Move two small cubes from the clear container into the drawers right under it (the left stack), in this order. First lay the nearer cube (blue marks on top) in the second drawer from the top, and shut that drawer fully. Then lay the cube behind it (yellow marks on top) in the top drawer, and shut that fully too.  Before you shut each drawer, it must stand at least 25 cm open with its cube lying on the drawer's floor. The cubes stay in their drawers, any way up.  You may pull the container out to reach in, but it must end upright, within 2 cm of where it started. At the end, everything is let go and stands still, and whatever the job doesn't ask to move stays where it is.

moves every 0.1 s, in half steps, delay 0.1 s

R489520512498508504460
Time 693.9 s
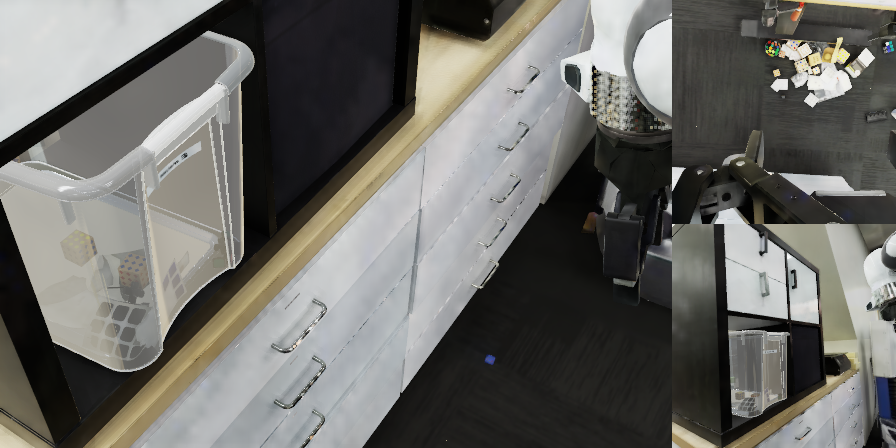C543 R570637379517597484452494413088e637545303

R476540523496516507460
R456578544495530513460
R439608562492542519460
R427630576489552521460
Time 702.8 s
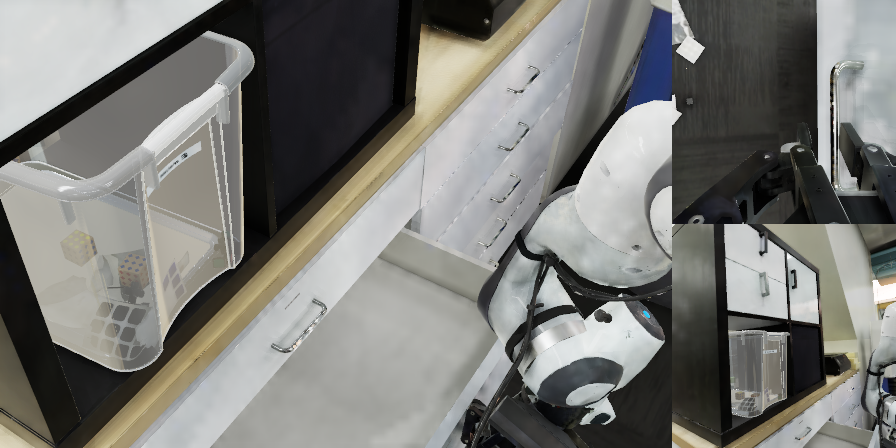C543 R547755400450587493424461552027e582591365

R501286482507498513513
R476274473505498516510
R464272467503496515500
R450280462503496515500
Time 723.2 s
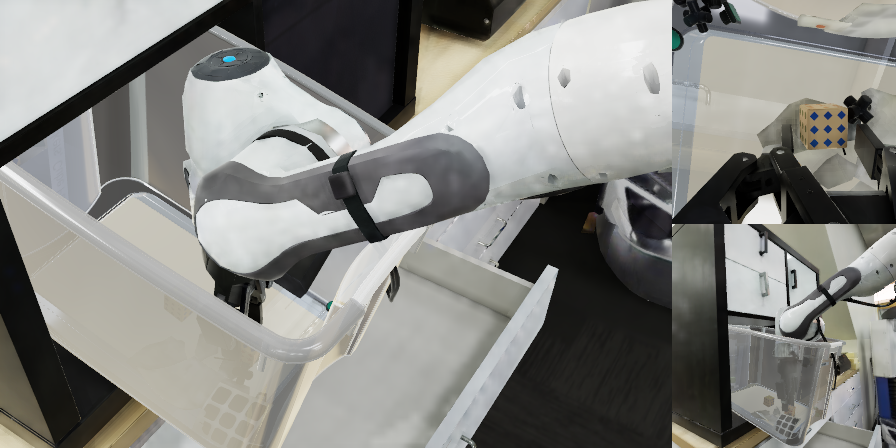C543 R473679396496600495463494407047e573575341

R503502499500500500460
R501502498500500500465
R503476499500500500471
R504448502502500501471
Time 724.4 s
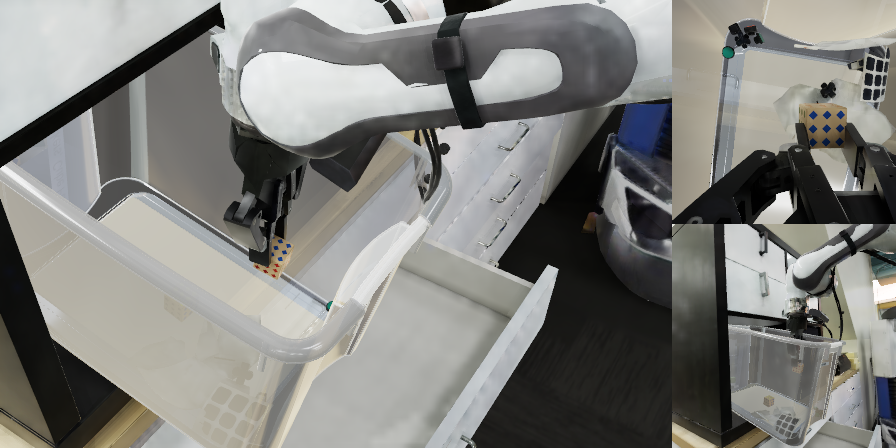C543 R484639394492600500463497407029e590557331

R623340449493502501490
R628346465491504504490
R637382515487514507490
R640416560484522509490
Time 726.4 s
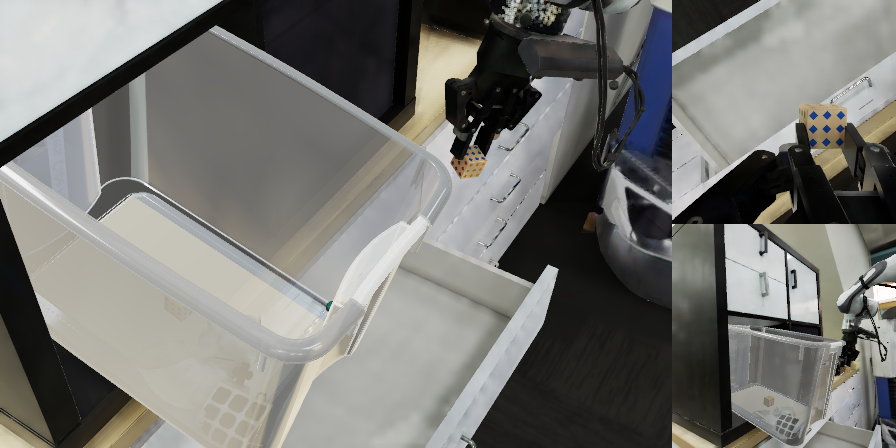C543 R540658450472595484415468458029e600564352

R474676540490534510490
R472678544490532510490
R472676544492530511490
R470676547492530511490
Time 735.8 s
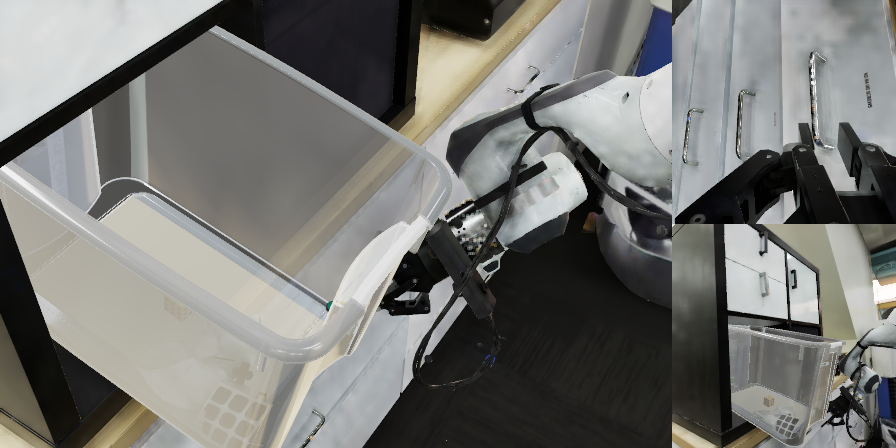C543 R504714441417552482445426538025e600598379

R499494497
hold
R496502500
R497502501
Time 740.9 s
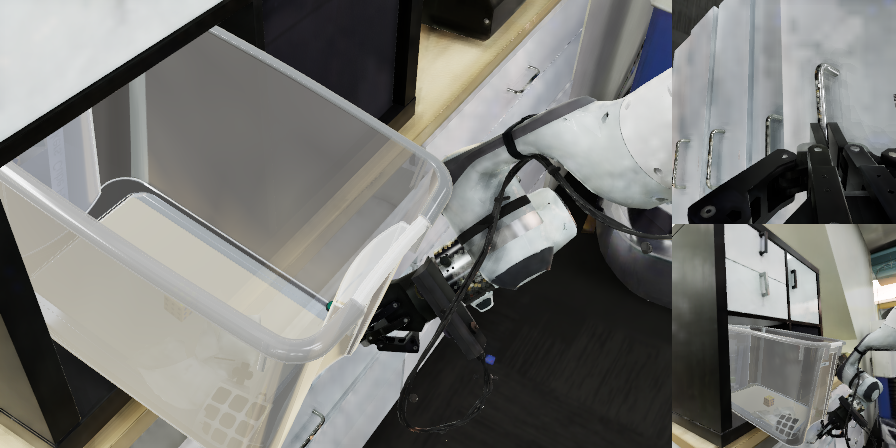C543 R504723428419556482442430541008e598597377

R713500354491502470493
R706500359491502470493
R675500379494502474493
R646500399496502478493
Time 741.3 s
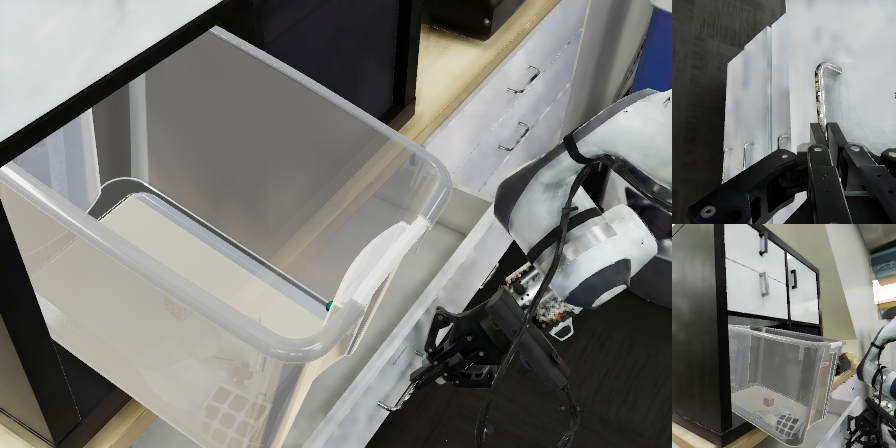C543 R529723412425563480436438545008e605582372

R599500431500502484493
R561500455501500489493
R532500474502500492519
R518498484503500495519
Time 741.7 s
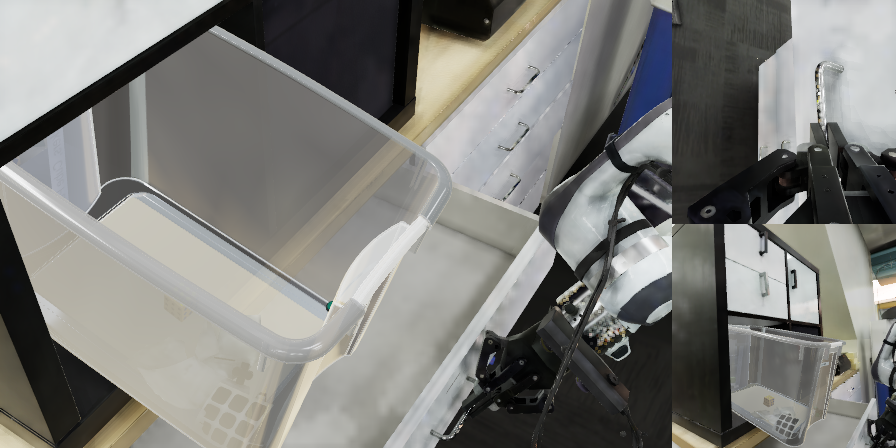C543 R542723403429567479433443547008e609575368

R544464499503500495518
R574426511505498496509
R579364534513488493522
R575310545520476493522
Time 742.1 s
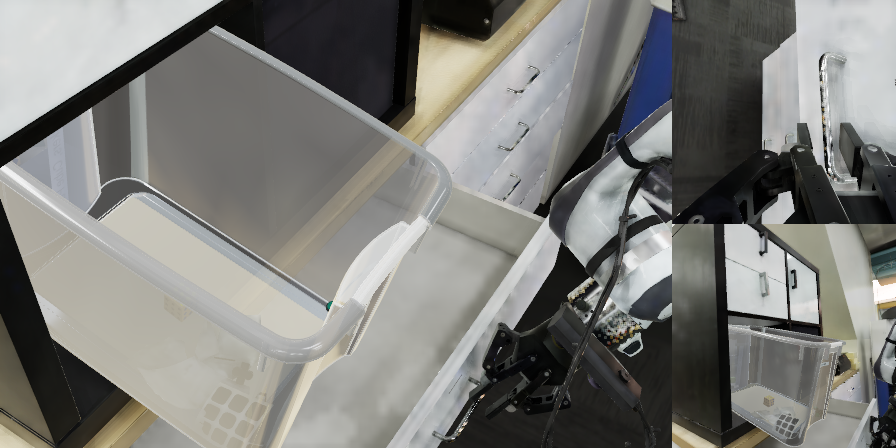C543 R547720405430568480432443546028e610571365

R553274554528468490519
R533260552532462488510
R522260544535458485500
R517270541536456483500
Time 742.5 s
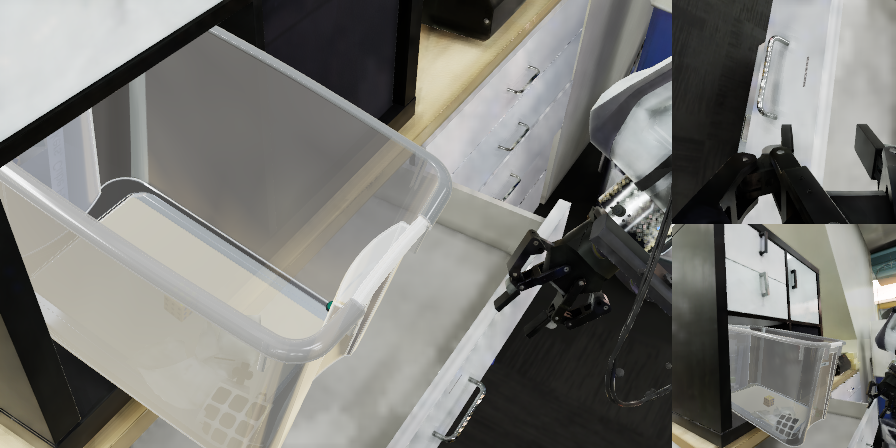C543 R554690417434573481425439527049e615558349

R506276531541454483500
R495282522544452483500
R480284503547448480500
R469286486551444478500
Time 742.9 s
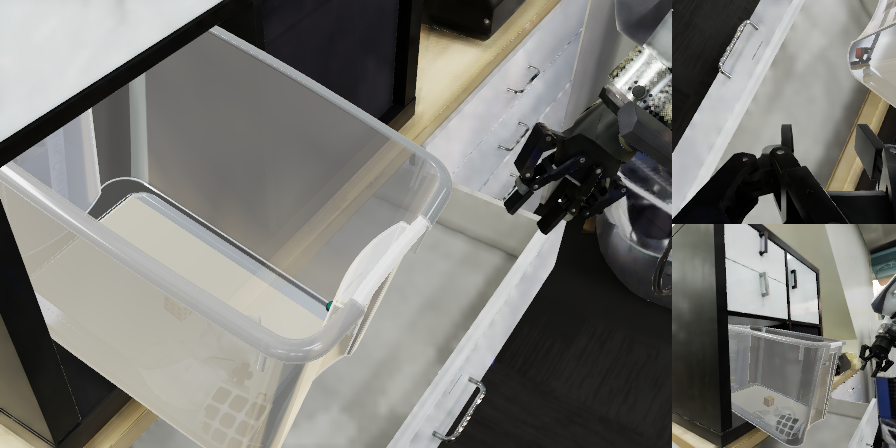C543 R553654424442580484419441495049e618549330

R458288473554442477500
R453290465555442478500
R416330445555442478500
R384368428555442478500
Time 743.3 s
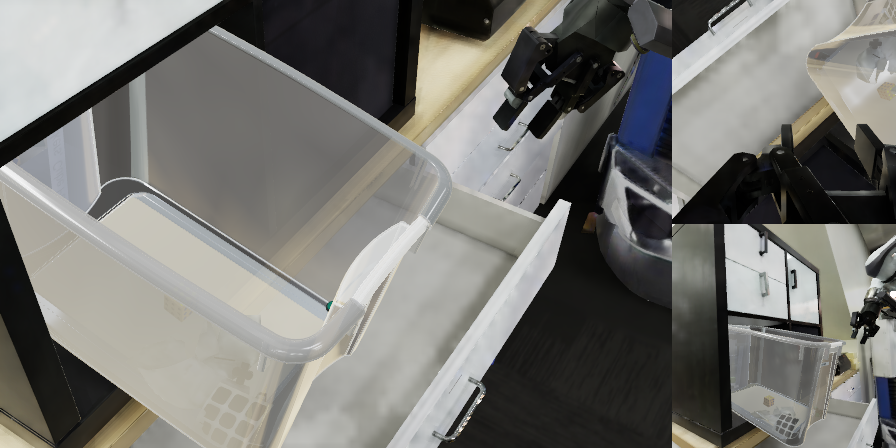C543 R545620420452588492422454459049e620545315

R348430411550444479500
R327476404547450480500
R317504410545454484500
R312516414544460485500
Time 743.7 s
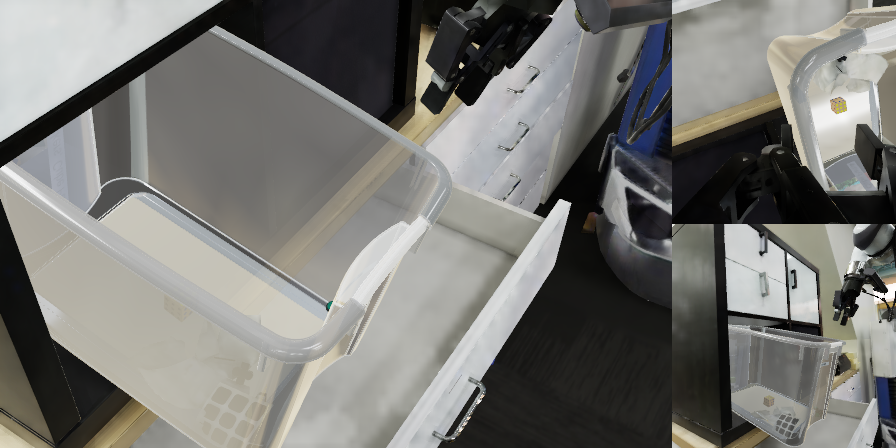C543 R521606404460592501435472430049e619545307

R317554439539466487500
R317590464533472490500
R338642510522482494500
R354678543511490497500
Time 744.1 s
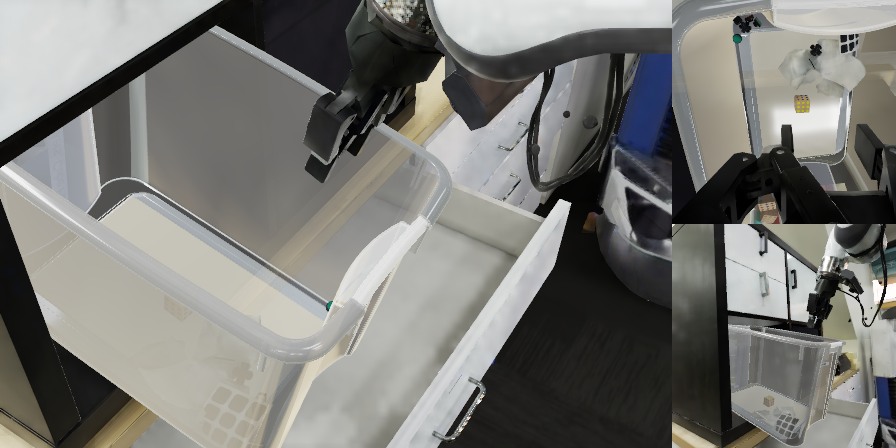C543 R496613390465593512447490416049e613546311

R367700565505494498500
R371706571
R381680560
R391650550
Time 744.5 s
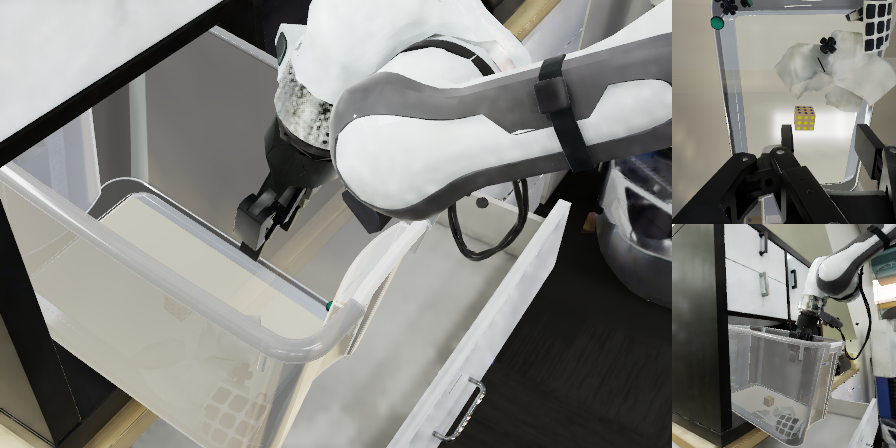C543 R480643396467593513449493414049e601552328

R419588536
R445538527505498503500
R464502519507498504500
R476486514507498504500
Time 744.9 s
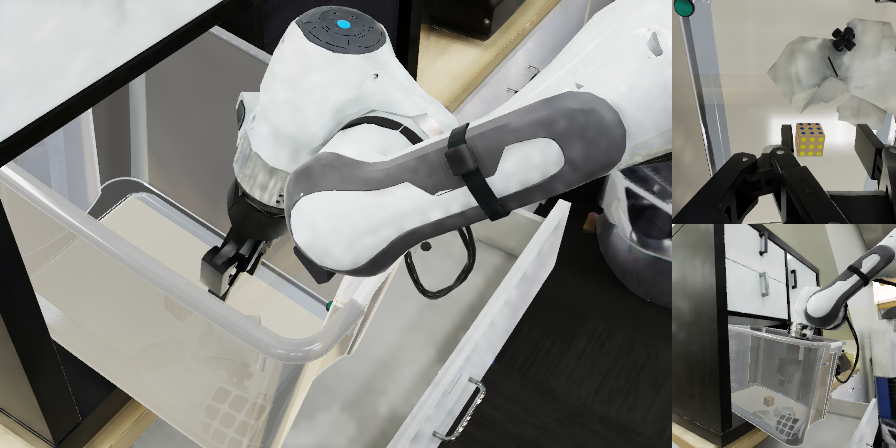C543 R471660400467594511449492414049e591560340

R483486511507498504500
R485490508506498501500
R488496505
R490500501
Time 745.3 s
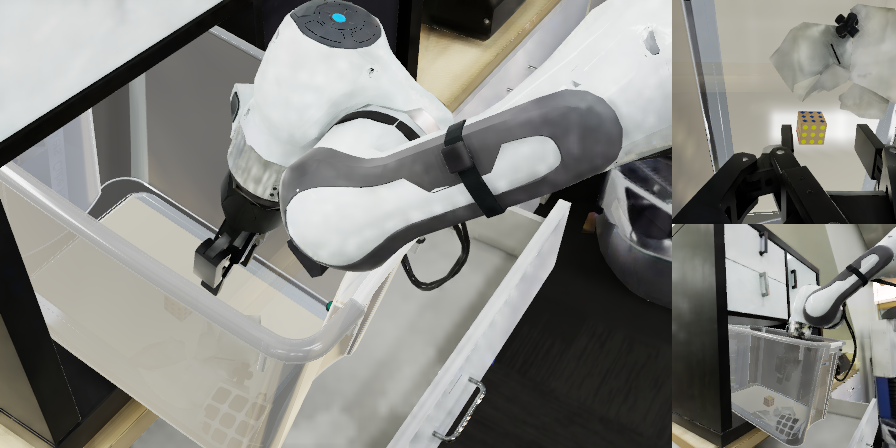C543 R469658401466593513449493414049e590561340

R493504501
R495504502
R497504501
hold
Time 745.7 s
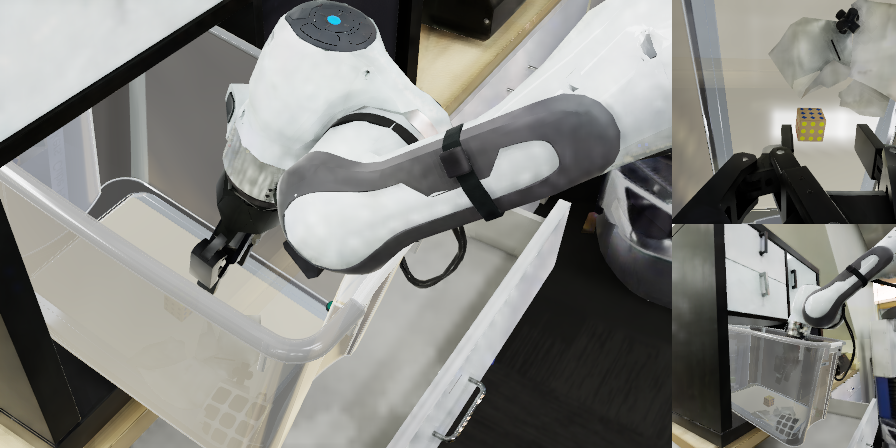C543 R468658401466593514450494414049e590561340

hold
hold
hold
R478514511497502496500
R456530522493504492500
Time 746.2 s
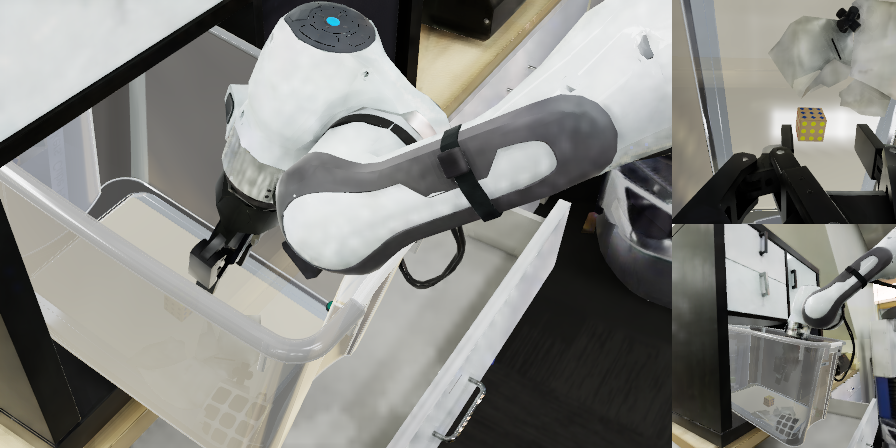C543 R468658402465593514450494414049e589562341

R459532521493504492500
R448544529490504490500
R448546533491506488500
R451540532491504488500
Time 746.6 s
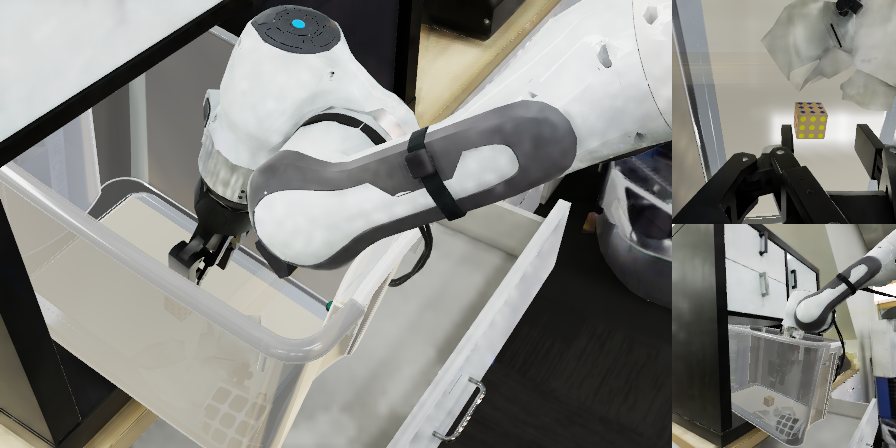C543 R462662404468594511448493415049e584568345

R460542524492504489500
R471542516494504490500
R483540511496502491500
R489536508496502491500
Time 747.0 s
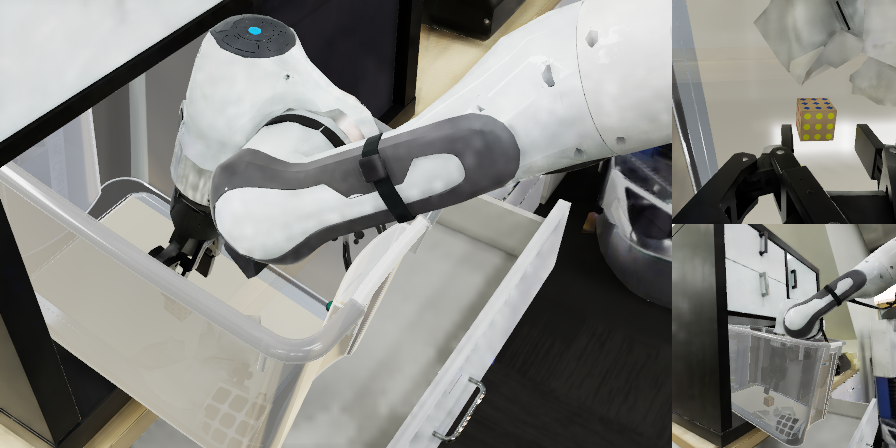C543 R456669407471595508446491416049e578576349

R494528506498502492500
R497522505498502492500
R498518504498502492500
R498516504498502492500
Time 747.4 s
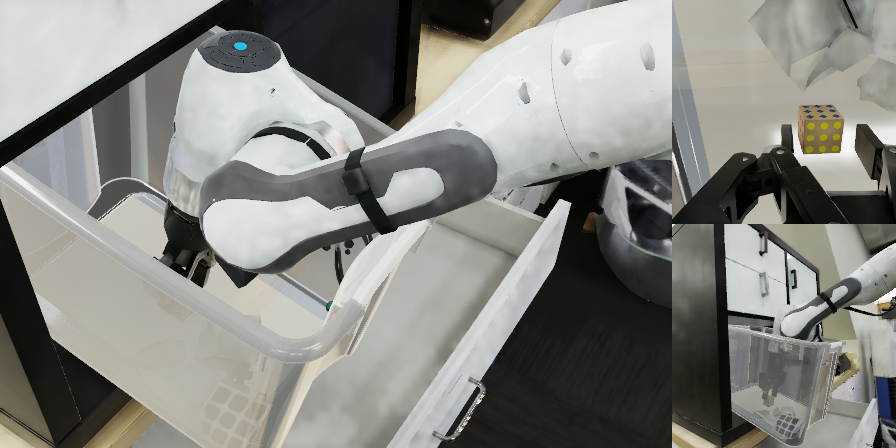C543 R455673408473596507445491417049e575580350

R498516504499502493500
R501514503499500493500
R504510502
R504504500
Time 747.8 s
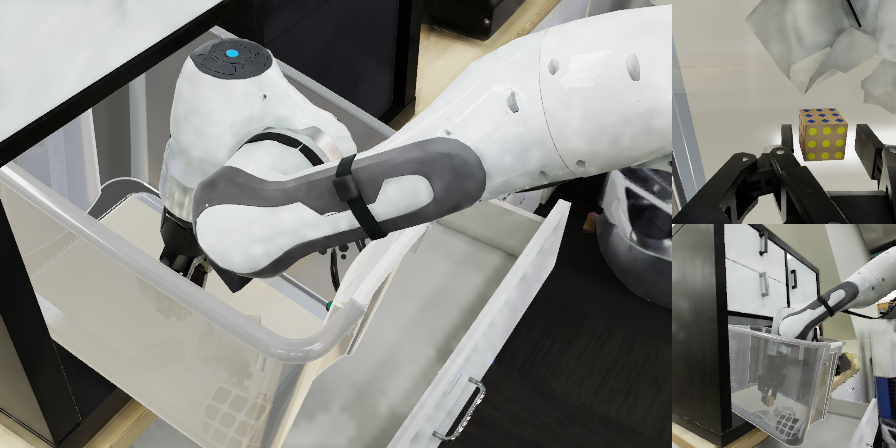C543 R454676408474596507445491417049e573583351

R506500501
R506498501
R504498500
hold
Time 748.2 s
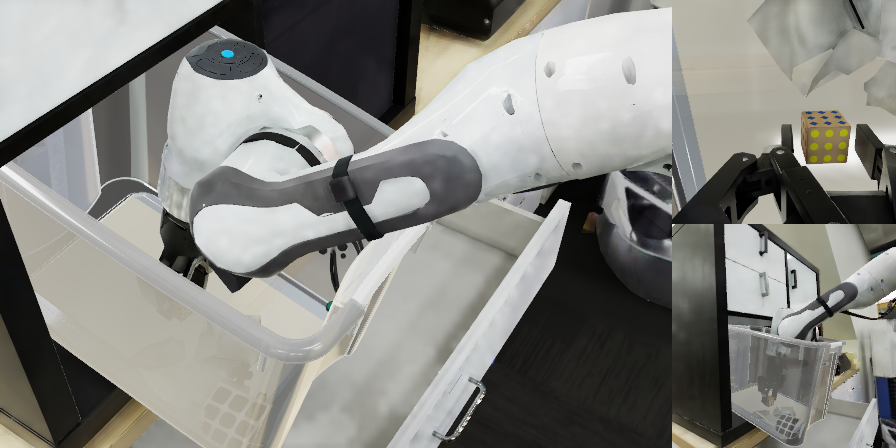C543 R454676408476597507444492417049e573583351

hold
hold
hold
hold
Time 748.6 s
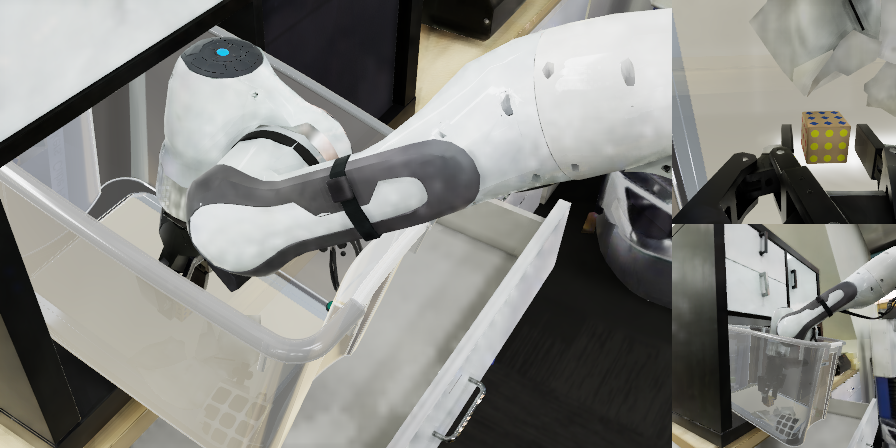C543 R454676408477597507444493417049e572583350

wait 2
R498500499499500502460
R498500499499500502460
R498500499499500502460
R498500499499500502465
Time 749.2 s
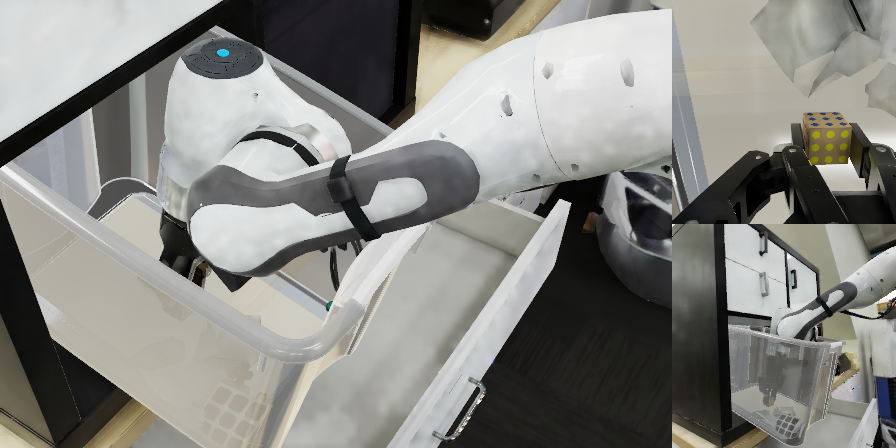C543 R454676408477597507444493417033e572583350

R506476497502500505471
R512448495502500508471
R544408481508500515471
R582376462512500520490
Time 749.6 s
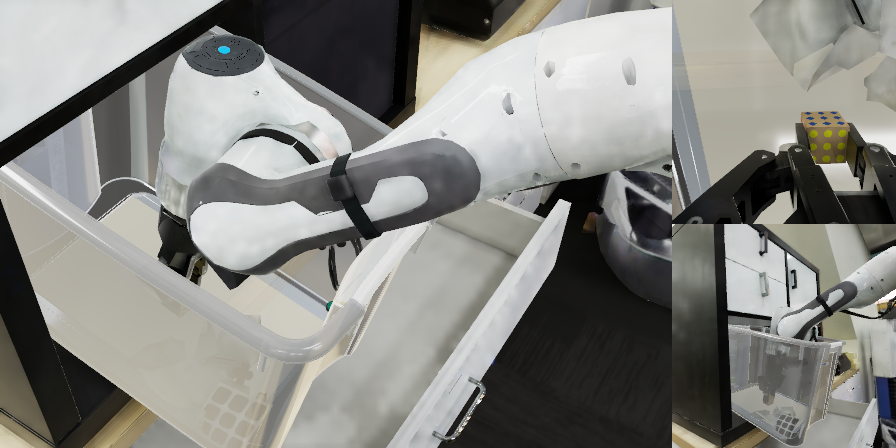C543 R454674409475596508444492417029e574581350

R617350443511500517490
R644338428509498512490
R653332424506498506490
R652332425
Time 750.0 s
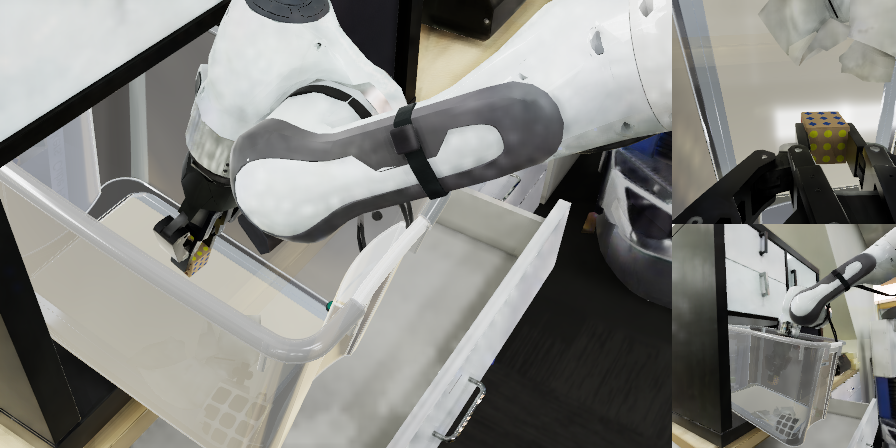C543 R461653406465593512444490418029e585566342

R648336428
R645342431
R645348442503498495490
R647354455503498495490
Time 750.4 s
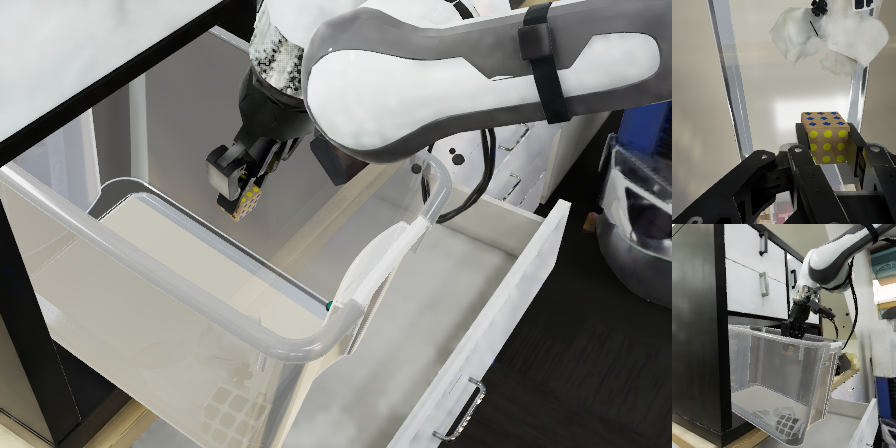C543 R477625398464592513444490417029e601551327

R660386498
R671416538
R675462581500498496490
R668494605
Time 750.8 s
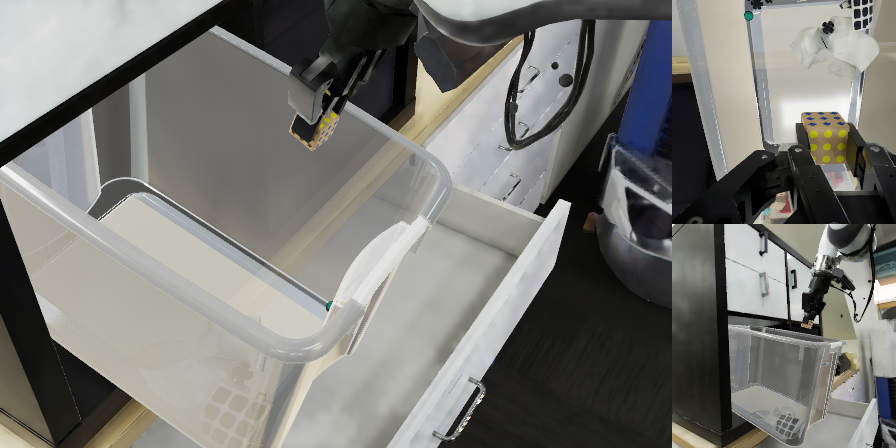C543 R497605400465592515444492417029e613546314

R660512616497496496490
R650518618496496495490
R643522618496496495490
R635524621496496498490
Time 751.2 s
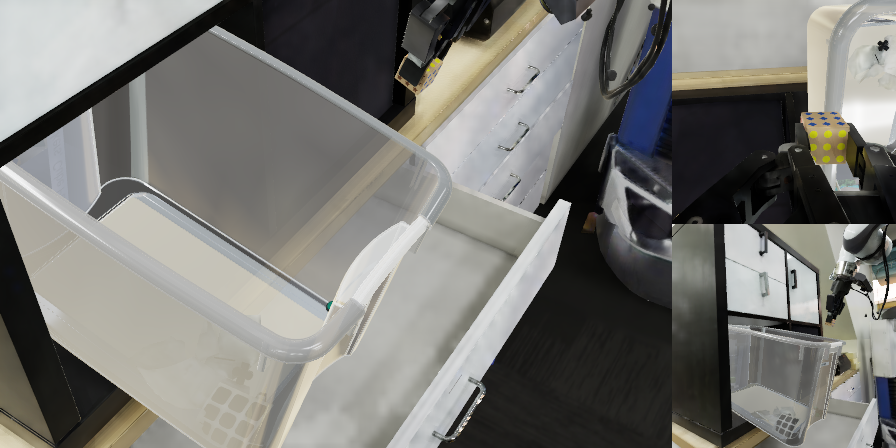C543 R522604419467593514444493418029e617545315

R611552622496494498490
R594582624495494497490
R557626608496494495490
R525656596496496495490
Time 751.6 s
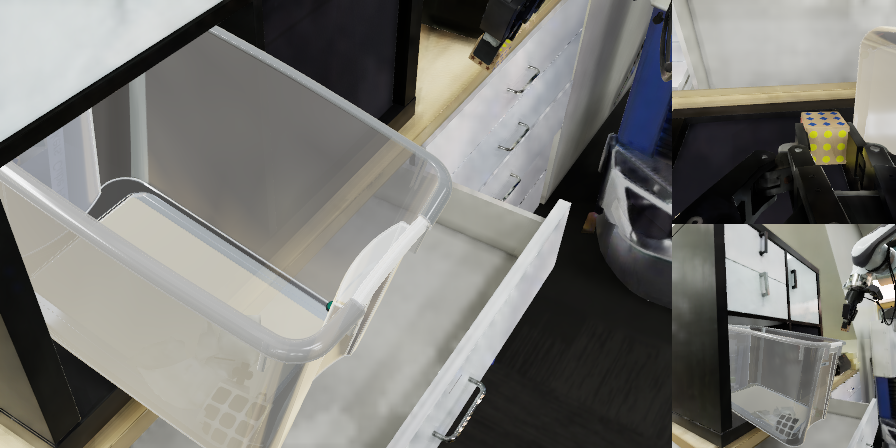C543 R541612437469594513444493417029e617547322

R497676580
R482686570498496499490
R482688563498496499490
R483688557
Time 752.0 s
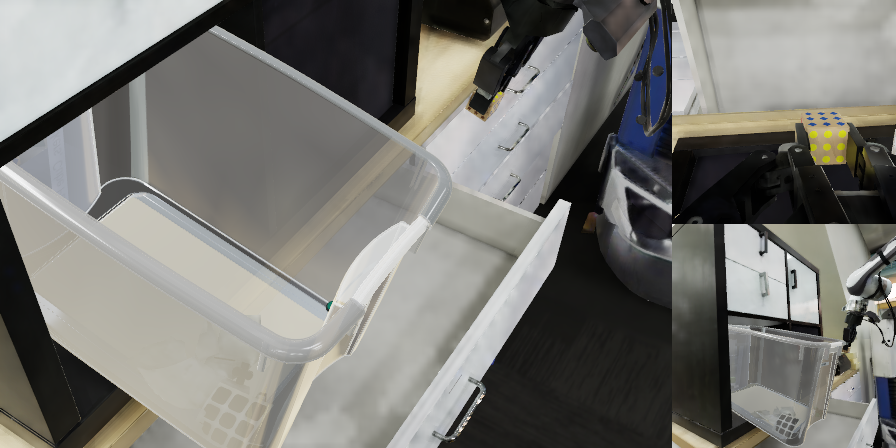C543 R543638449472596510445493417029e611552336

R483686552501498498490
R482684550
R482686545501498498490
R483686541
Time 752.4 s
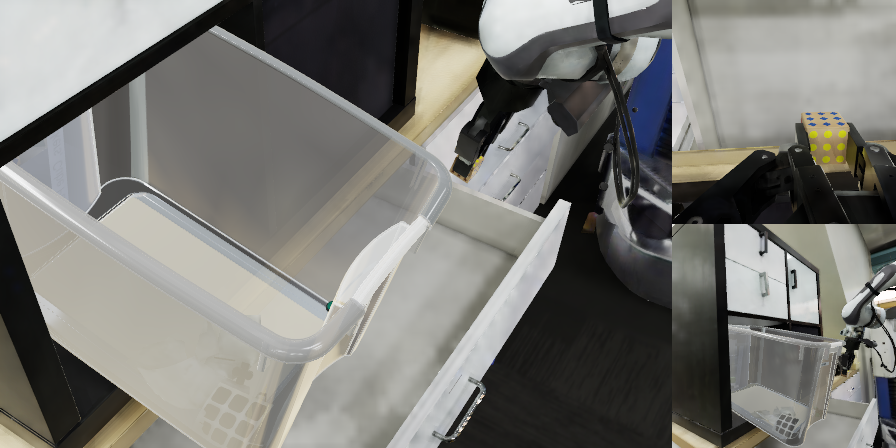C543 R541667455475596509445493417029e605560349

R484688534
R487690529
R488686523
R488682518
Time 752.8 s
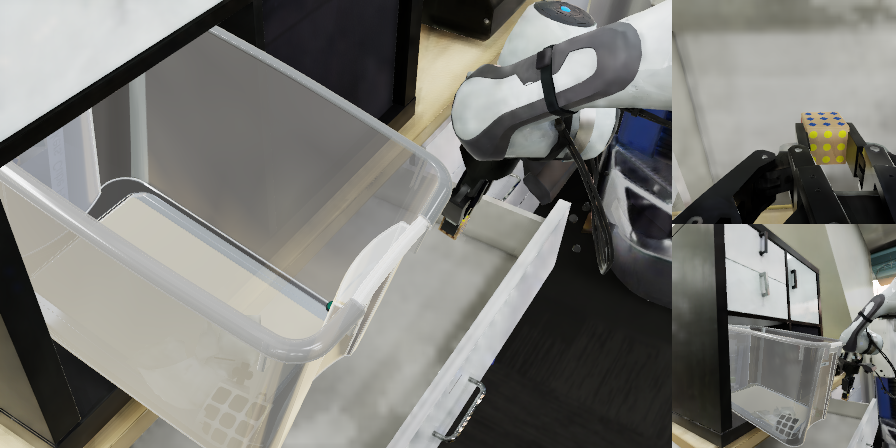C543 R541695459476597508445493417029e599573361

R489652517
R490626515
R490592515
R491570516502498505490
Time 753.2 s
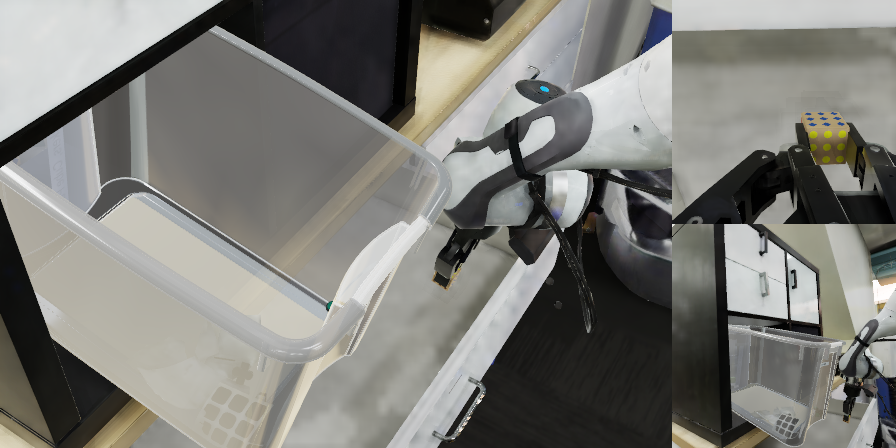C543 R540720459477597508445494417029e594586370

R492540514502498505490
R492518514503500506490
R493502512503500506490
R495496509503500506490
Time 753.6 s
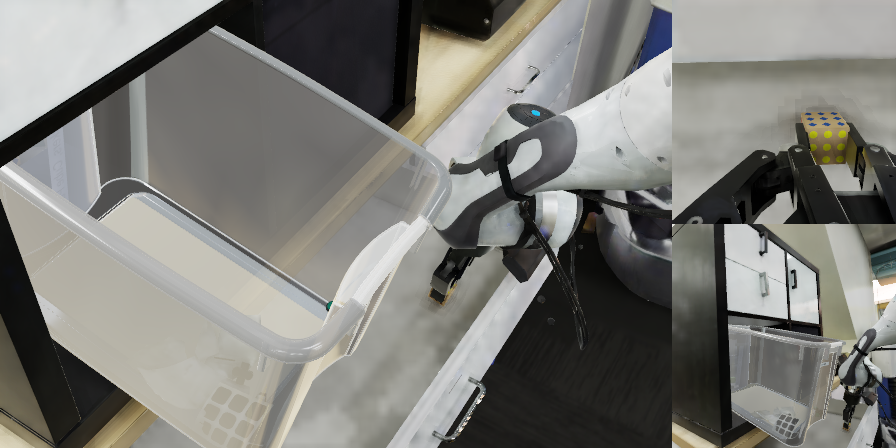C543 R540727460477597507446494416029e593592373

R496494507503500506490
R498496504502500505490
hold
hold
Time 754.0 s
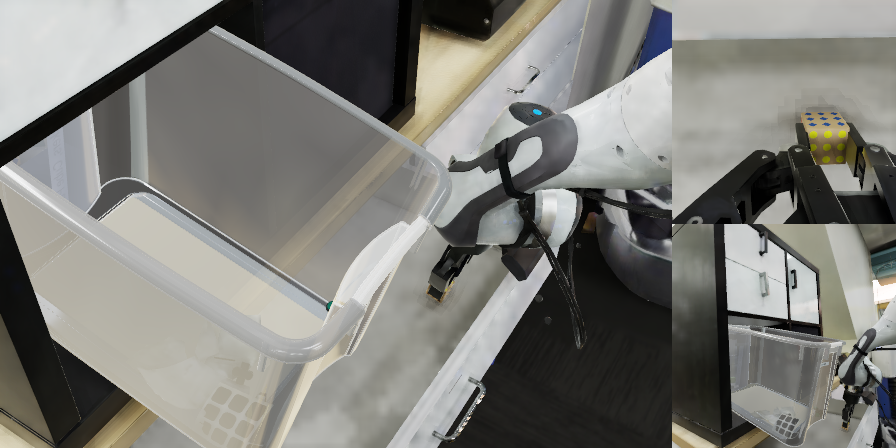C543 R539727461476597508446493416029e594592373

hold
hold
R500502496
R500502496
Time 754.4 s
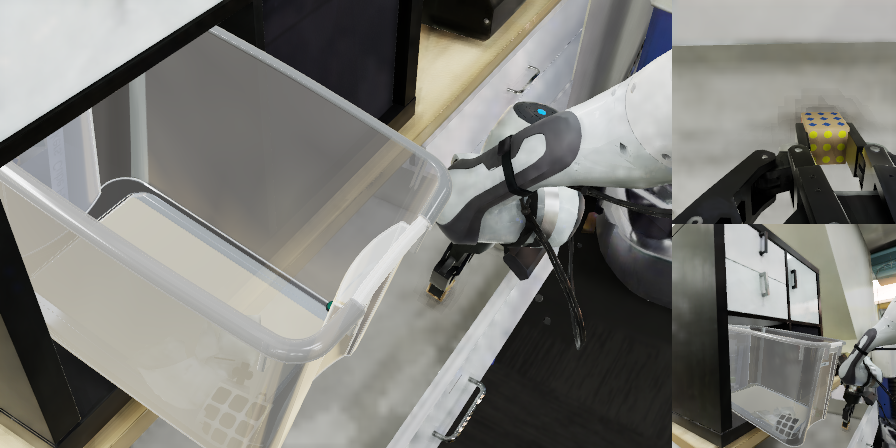C543 R539727461475596508446493416029e594592374

hold
hold
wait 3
R500496500500500500517
R500496500500500500517
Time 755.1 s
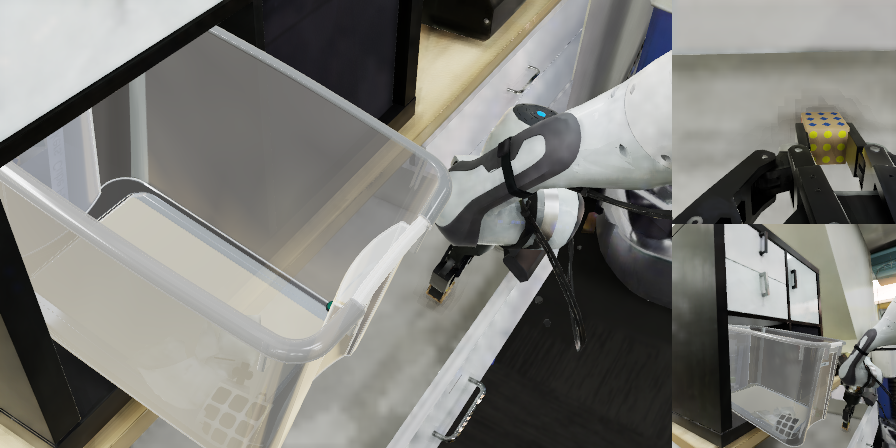C543 R539727461475596508446493416029e594592374

R500460500500500500517
R500422500500500500509
R508368493500500500460
R517328482498500499460
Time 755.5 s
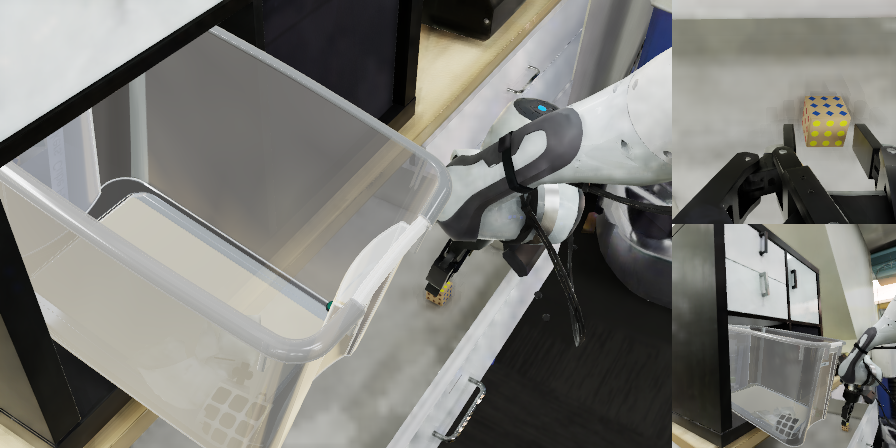C543 R538723462474596510446494416045e595590372

R557330445495500497460
R595348413495502497467
R635402377493502496477
R658446356492502498487
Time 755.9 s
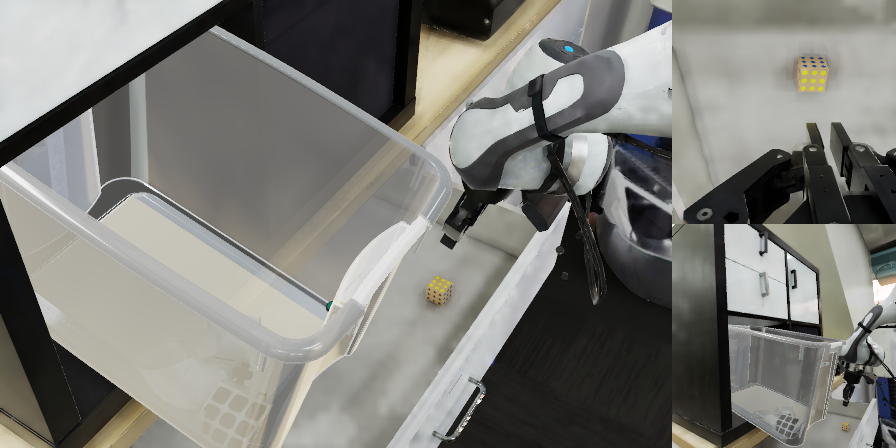C543 R543701460473596512446495416009e600575364

R663488350
R657510353498500499500
R606560393
R554602434
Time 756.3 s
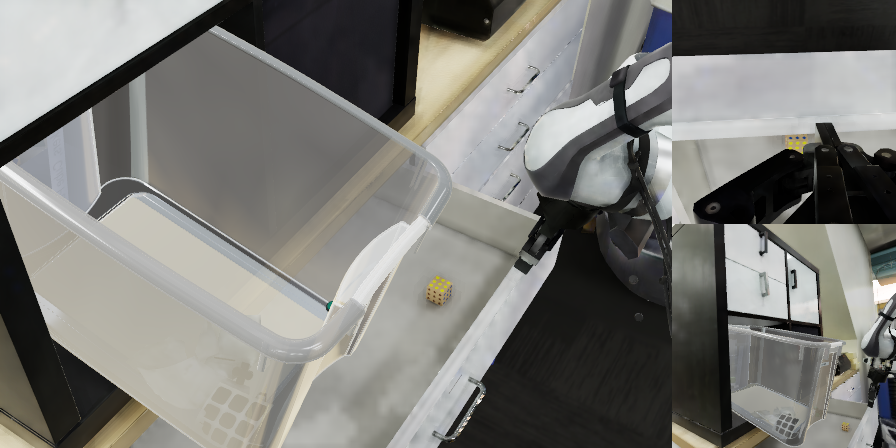C543 R565700442473596509445493417000e609563355

R495592479
R457572516
R443540537
R441518550
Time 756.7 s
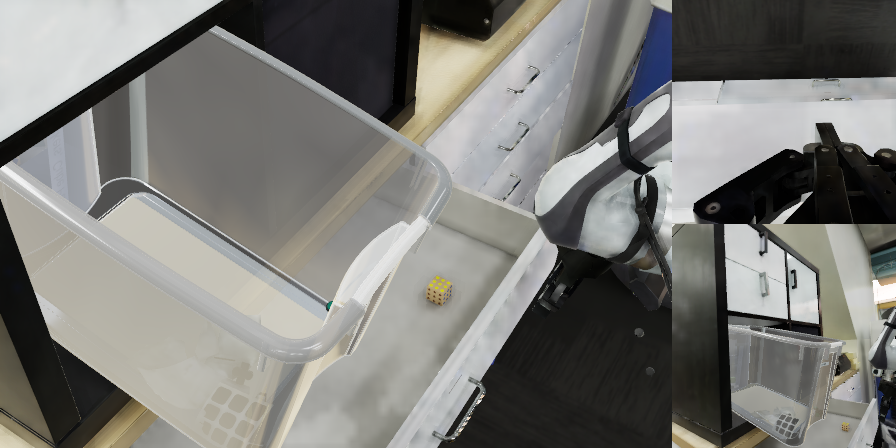C543 R569712435474596509446493416000e610565357

R443506551
R448504549
R433508557500504504500
R411510572502504508500
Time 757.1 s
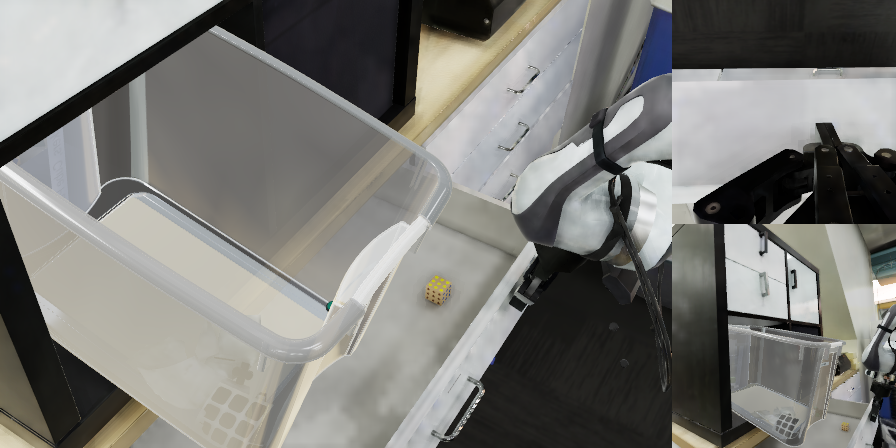C543 R562712439473596510446494416000e607568360

R376512594505506512500
R346514612508508515500
R326514624510508519500
R318516631511508522500
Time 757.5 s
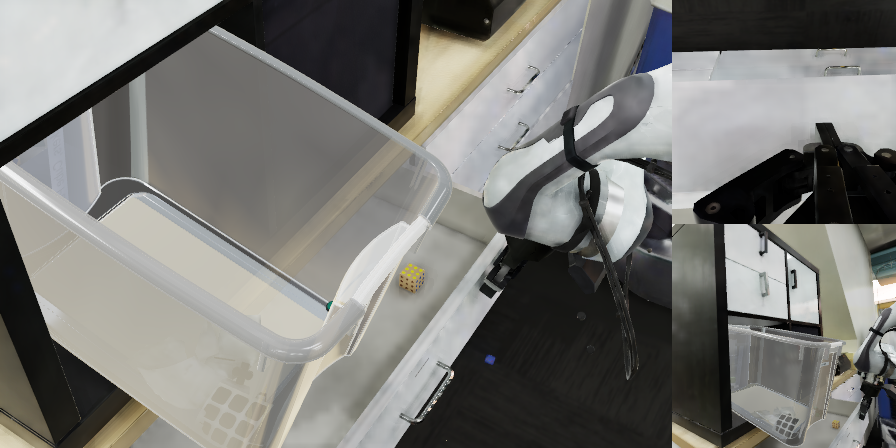C543 R550713448469594513445494417000e603574364

R315518632511510522500
R318520631511510522500
R332522621510510519500
R348524613508508518500
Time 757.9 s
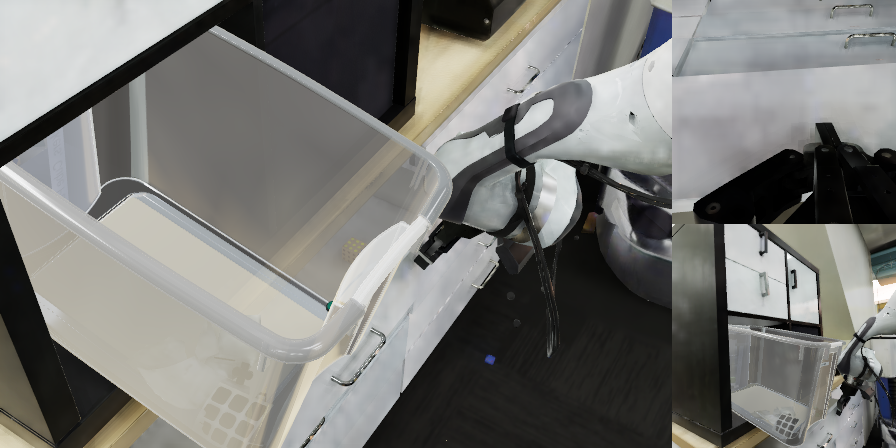C543 R528713462461590519443493418000e596586370

R379522594506506515500
R406518577503506511500
R432514559502504505500
R450512546
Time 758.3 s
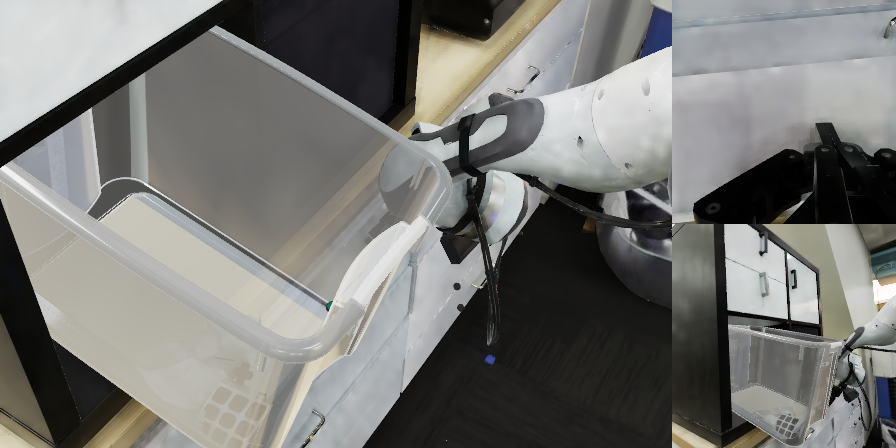C543 R512715473455586524441491420000e589599374

R461508538
R467506532
R472506526
R474504522
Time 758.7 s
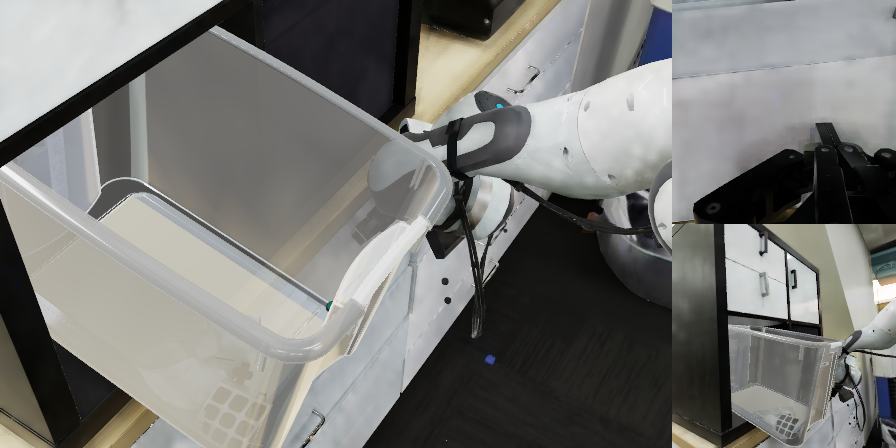C543 R508716477454585524441491420000e588604375

R512500502
R552496483
R587472470
R615448455
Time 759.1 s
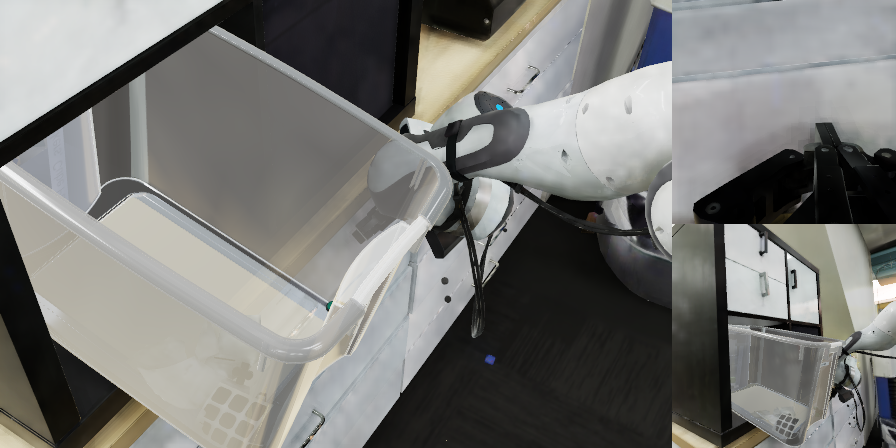C543 R510716478454585526440492421000e589604375

R611404458
R599370465
R580358470
R564362466494494499500
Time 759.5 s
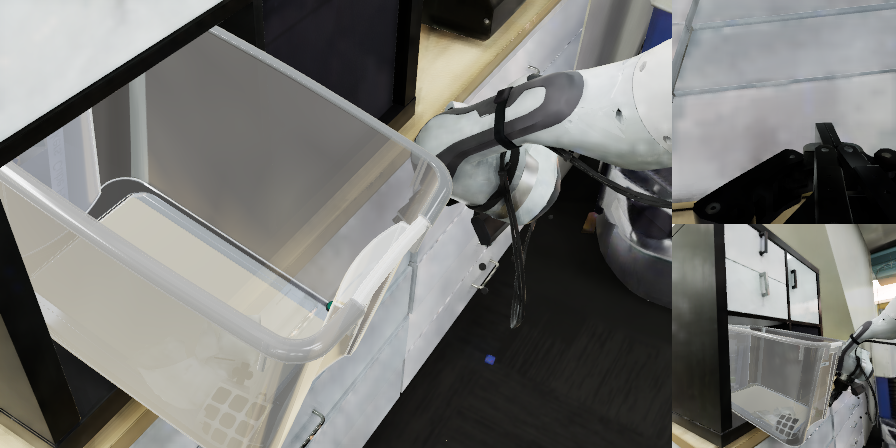C543 R525706478455585528439493421000e597592374

R542406464494494499500
R526448464494496499500
R513482468494496499500
R505500473494496499500
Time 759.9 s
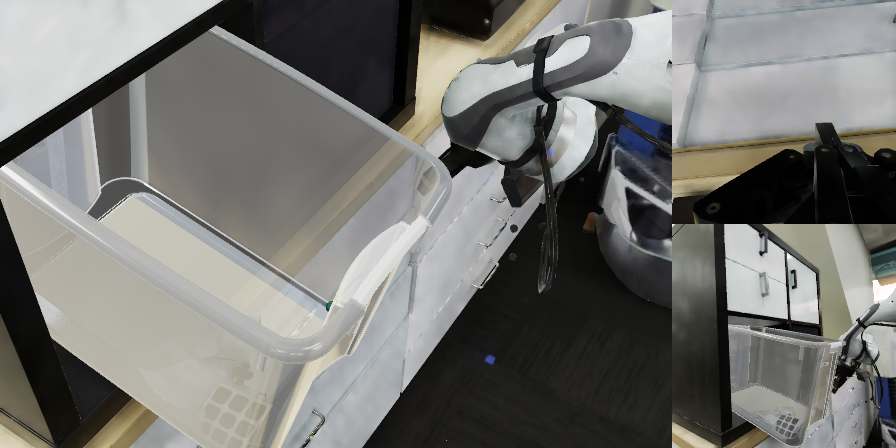C543 R531691476455585528439493421000e602580369

R502502480494496499500
R503498486496496500500
R501494489
R502492492
